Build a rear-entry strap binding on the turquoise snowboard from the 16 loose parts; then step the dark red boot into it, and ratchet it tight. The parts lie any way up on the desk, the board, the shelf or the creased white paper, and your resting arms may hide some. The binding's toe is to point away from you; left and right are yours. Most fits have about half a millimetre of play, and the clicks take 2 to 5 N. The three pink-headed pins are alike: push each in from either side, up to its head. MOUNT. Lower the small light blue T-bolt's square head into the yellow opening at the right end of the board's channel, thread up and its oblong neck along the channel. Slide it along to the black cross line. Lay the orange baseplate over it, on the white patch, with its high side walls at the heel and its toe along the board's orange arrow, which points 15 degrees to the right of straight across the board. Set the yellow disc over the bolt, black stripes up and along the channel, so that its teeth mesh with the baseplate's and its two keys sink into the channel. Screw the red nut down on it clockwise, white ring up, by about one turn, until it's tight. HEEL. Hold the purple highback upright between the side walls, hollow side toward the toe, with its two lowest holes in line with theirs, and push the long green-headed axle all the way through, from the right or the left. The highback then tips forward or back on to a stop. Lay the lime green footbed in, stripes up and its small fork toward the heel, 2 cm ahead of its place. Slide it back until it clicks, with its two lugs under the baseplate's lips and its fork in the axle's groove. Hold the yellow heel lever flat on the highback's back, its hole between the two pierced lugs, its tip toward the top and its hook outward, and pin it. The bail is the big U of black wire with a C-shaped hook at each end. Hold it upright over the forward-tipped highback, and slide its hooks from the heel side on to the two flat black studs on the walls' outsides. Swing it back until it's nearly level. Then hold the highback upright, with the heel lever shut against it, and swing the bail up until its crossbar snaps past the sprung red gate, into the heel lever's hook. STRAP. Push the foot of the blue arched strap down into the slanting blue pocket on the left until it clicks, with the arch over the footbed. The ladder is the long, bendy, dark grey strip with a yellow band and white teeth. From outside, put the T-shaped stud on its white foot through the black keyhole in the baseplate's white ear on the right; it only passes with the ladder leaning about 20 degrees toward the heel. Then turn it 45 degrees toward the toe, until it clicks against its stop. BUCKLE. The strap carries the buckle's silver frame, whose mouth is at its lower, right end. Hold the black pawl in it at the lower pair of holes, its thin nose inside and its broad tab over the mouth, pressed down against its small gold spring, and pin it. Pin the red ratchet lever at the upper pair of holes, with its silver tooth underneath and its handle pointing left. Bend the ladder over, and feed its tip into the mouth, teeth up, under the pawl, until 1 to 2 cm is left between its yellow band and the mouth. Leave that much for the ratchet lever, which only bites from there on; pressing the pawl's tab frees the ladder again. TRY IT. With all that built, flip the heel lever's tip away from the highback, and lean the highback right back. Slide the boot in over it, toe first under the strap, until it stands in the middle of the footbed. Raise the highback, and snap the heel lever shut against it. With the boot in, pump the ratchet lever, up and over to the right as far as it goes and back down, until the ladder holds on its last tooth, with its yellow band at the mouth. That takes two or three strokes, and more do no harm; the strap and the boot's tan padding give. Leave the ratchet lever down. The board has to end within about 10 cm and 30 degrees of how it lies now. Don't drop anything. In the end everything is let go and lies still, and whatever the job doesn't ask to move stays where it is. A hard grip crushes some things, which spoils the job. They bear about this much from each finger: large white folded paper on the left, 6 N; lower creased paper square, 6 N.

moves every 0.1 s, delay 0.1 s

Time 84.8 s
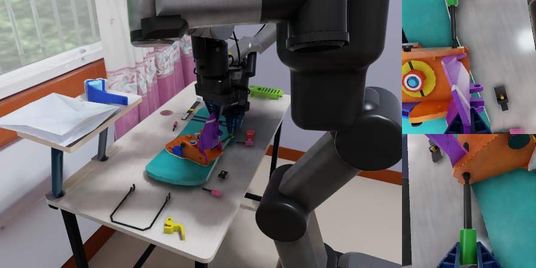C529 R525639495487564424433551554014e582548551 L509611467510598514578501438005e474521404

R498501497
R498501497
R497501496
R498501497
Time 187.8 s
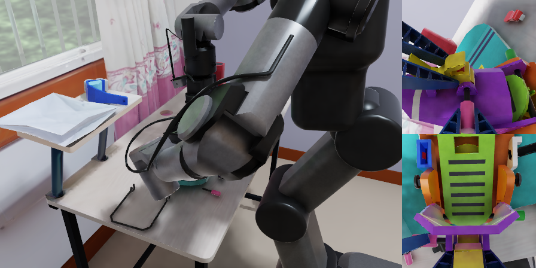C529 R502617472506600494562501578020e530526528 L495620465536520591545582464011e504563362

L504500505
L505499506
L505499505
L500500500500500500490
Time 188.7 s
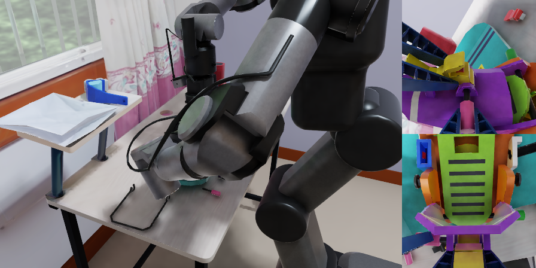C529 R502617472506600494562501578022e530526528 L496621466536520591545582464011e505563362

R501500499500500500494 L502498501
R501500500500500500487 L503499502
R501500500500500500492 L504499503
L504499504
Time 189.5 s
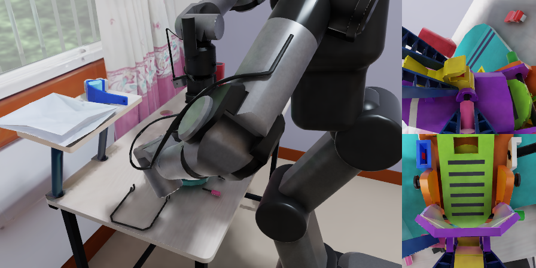C529 R502617473506600494563501578020e530526528 L497620467536521591545582464011e505563362

L500500500
L500500500500500500490
hold
hold
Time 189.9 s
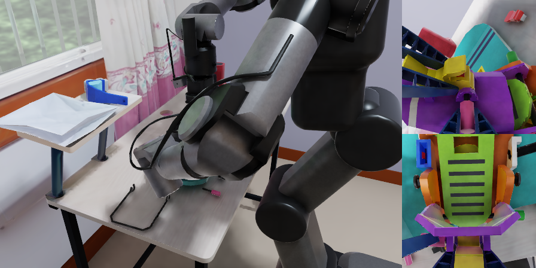C529 R502617472506600494563501578020e530526528 L497621467535521591545582464011e505563362

hold
hold
L502499500
L502498499
L502498499
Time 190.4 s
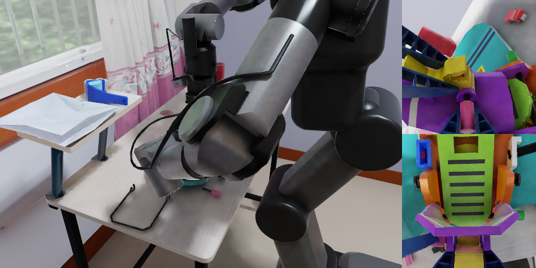C529 R502617472506600494563501578020e530526528 L497620467535521591545582464012e505563362

L501498500
L502498501
L503498502
L504498503
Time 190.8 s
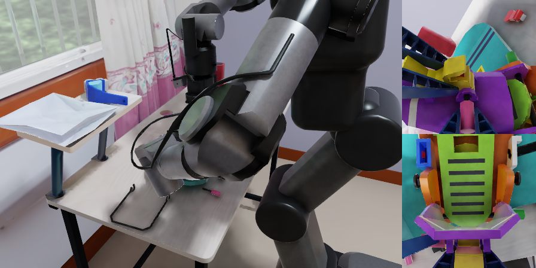C529 R502617472506600494563501578020e530526528 L497620466535521591545582464012e505563361

L505498504
L505498504
L506498504
L507498505
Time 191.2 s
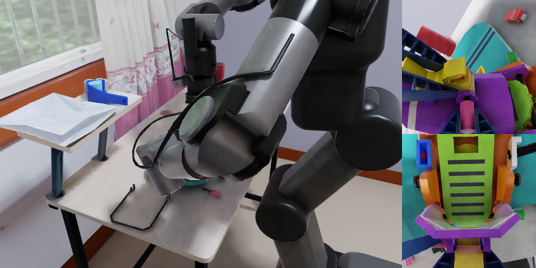C529 R502617472506600494563501578020e530526528 L497620467534522591545582464012e505563361

L507498505
L500500500500500500490
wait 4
L501499500
L502498500
L503498500
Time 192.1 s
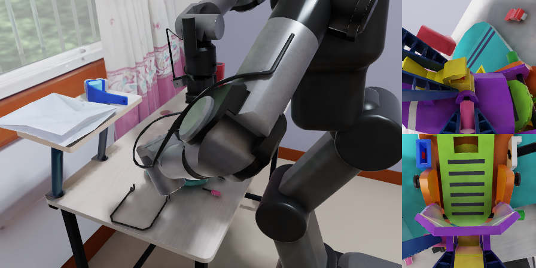C529 R502617472506600494563501578020e530526528 L497620467534522591545582464012e505563361

L503497500
L503497501
L503497501
L504497501
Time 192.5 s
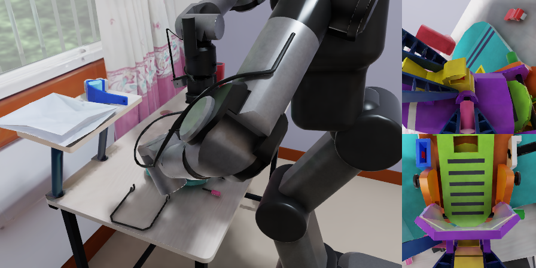C529 R502617472506600494563501578020e530526528 L498620467533523591545582464012e505562360

L504498501
L504498502
L503498503
L503498503
L504498503
L504498502
L504498503
L504498503
L504498503
L500500500500500500490
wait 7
L500500500500500500514
L500500500500500500506
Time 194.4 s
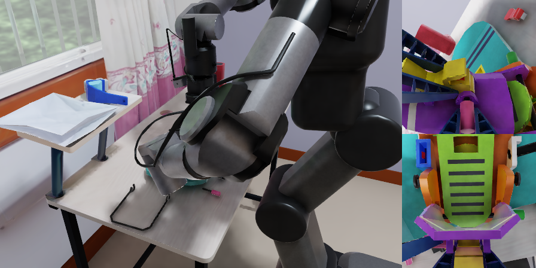C529 R502617472506600494563501578020e530526528 L498620467533523592545582463013e506562360

hold
hold
hold
hold
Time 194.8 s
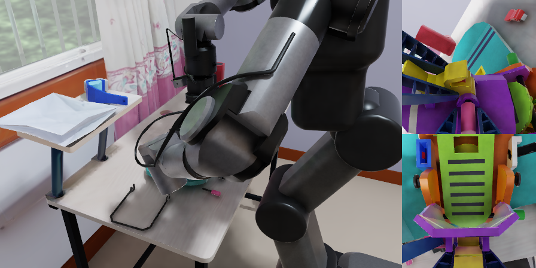C529 R502617472506600494563501578020e530526528 L498620467534522592545582464017e505562360

hold
L497500496501502500500
L494500492502504500500
L489499490
L488498490
L492499493501500500483
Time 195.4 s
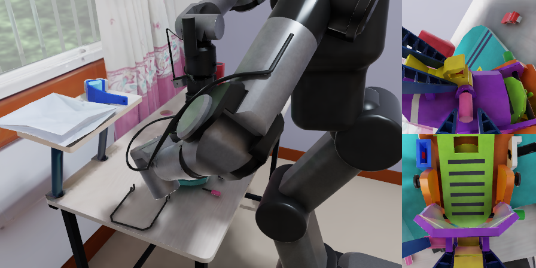C529 R502617472506600494563501578020e530526528 L496620464537521590544582463017e504562362

L494500496500499500483
L497499500500499500495
L498498500
L498499500
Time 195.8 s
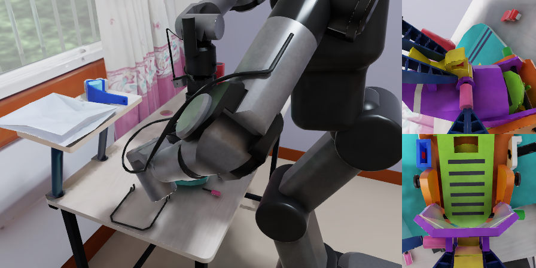C529 R502617472506600494563501578020e530526528 L495620463537521591544582463000e504562362

L498499500
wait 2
L500500501
L502500502
L503499503
L504499503
L505500503
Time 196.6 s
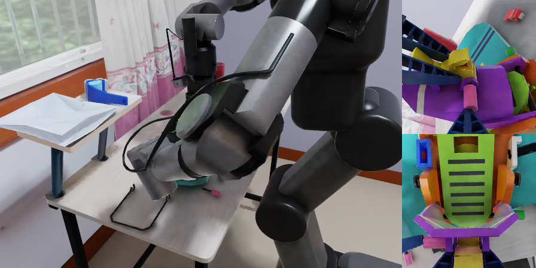C529 R502617472506600494563501578020e530526528 L494620464536520591544582464000e504562362

L505501501
L504501500
L503501500
L503501500
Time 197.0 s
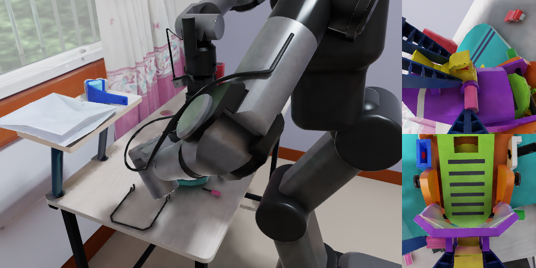C529 R502617472506600494563501578020e530526528 L495619464536520591544582464000e504562361

L503501500
L502501500
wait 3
R500500501498500498491 L500500498
R499500501497500496491 L499499497
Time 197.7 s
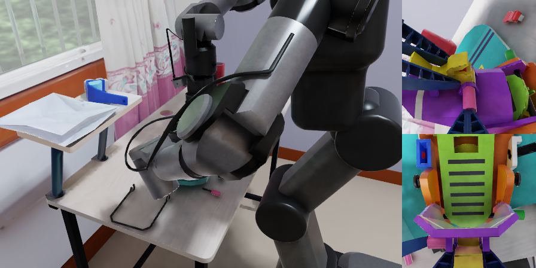C529 R502617472506600494563501578020e530526528 L496620464537520591544582464000e504562361

R498501501496501495491 L498499495
R500501500497500495490 L498499496
R499501500496500495490 L497498496
R499500500495500494490 L496498496
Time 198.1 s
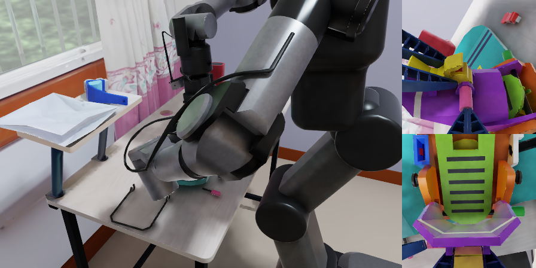C529 R502617473512599490563500578020e531527528 L496620463537521590544582463000e504562361

R499500501495500493490 L496498495
R499501501495500494490 L497499496
R499501500494501492490 L497499498
R499501500492500489490 L497499499
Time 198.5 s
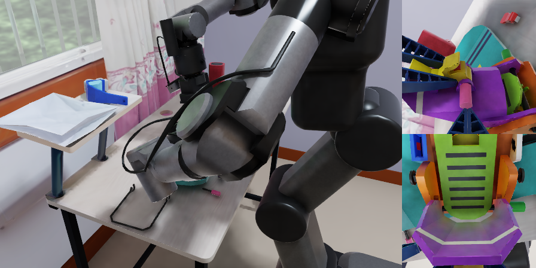C529 R501617473522596482562501578020e531529527 L495619461537521590544582463000e504561360

R499501501491500489490 L497499500
R498502501492501489490 L498499500
R497503502493501491490 L498499500
R496503503494501493490
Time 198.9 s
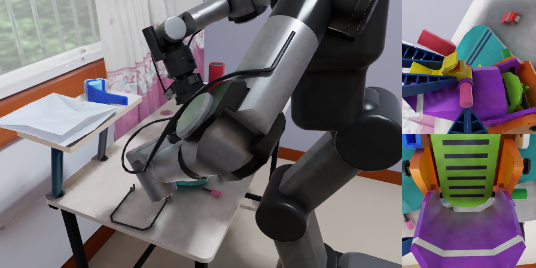C529 R502616472538588470562500579020e529534521 L495619461537521591544582463000e504561360

R500500500500500500490 L500500500
R500500500500500500490
hold
hold
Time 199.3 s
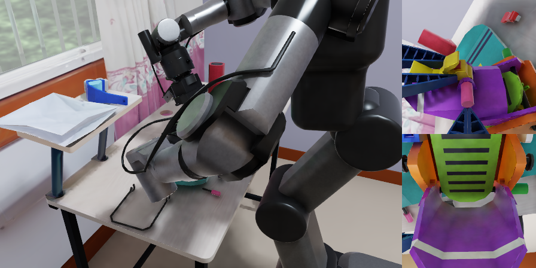C529 R502616472541585468562500579020e528535518 L495619461537520591544582464000e504561360

hold
hold
hold
hold
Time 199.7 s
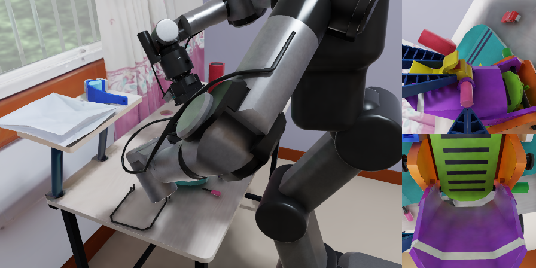C529 R502616472542585467562500579020e528535518 L495619461537521591544582464000e504561360

R499501501500500500514
R499501501500500500508
R500501501
hold
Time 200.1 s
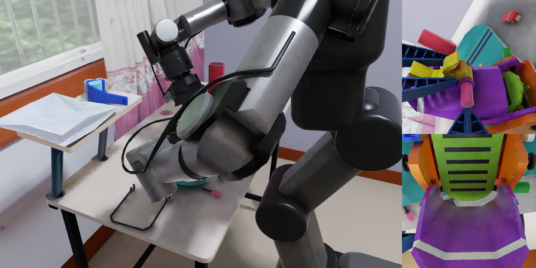C529 R502616472542584467562500579028e528535517 L495619461537520591544582464000e504561360

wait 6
R498496503 L498499496
R496492504 L497498492500500501500
R491483507500500501500 L493500484497502509519
R488476509499500502500 L491500479495504516519
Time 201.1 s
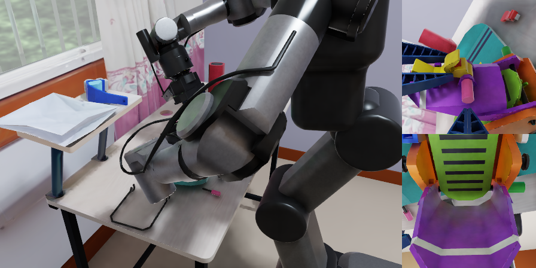C529 R501614474542585467562500579027e528534519 L494619459537522590541583463003e504559358

R490468513497502510500 L489502476492508525513
R495464516496503517500 L490504476490511532500
R502463521495503524500 L490504476489515534500
R505477514496502517500 L497502486493510519500
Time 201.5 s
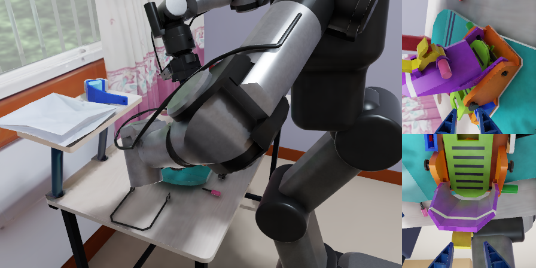C529 R497602480524590463563514576027e536526534 L489620449534547582501587450019e501549350

R510475516495503520500 L495502486493510519500e497483492
R515477515494505530500 L493506479488518528500e493477493
R526482517495505534500e593488548 L488504476487522531500
R541500507496505533500e597494532 L488503477487524529500
